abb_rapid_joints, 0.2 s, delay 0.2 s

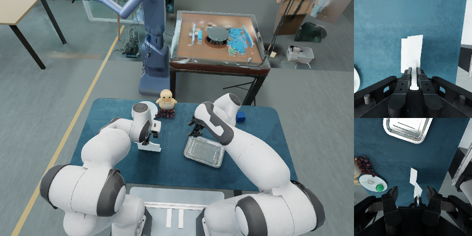R joints 16 -23 -4 -146 35 126 36, 411 -73 313, 4 51 -86, -100 1 -4, 56. L joints -5 -16 -6 -154 -1 137 38, 390 176 189, -1 1 -100, -100 5 1, 9. Camera -128 0 1212, 56 0 -83, 3 -100 2
T_ROB_R: MoveAbsJ [15.5,-23.3,-4.0,-145.9,35.4,126.4,36.3], vmax, fine, tool0;
T_ROB_R: g_MoveTo 55.5;
T_ROB_L: MoveAbsJ [-4.8,-15.8,-6.3,-153.7,-1.3,137.4,38.0], vmax, fine, tool0;
T_ROB_L: g_MoveTo 8.7;

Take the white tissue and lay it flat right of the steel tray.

T_ROB_R: MoveAbsJ [21.2,-13.8,-5.9,-140.7,52.2,129.3,26.1], vmax, fine, tool0;
T_ROB_R: g_MoveTo 55.0;
T_ROB_L: MoveAbsJ [-6.0,-12.7,-8.6,-140.9,-2.2,128.4,33.6], vmax, fine, tool0;
T_ROB_L: g_MoveTo 0.0;
